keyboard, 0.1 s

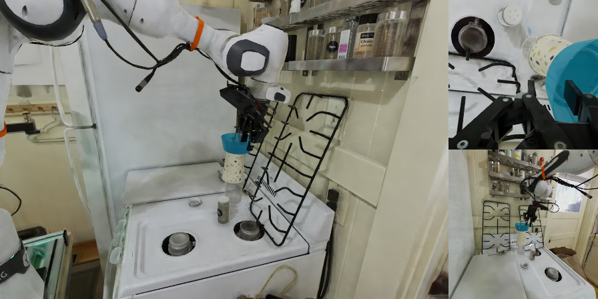R 80 238 723, -14 97 20, -47 -24 85, 36. Camera 508, 1 34 94, 100 -2 0

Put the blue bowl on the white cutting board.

> x36
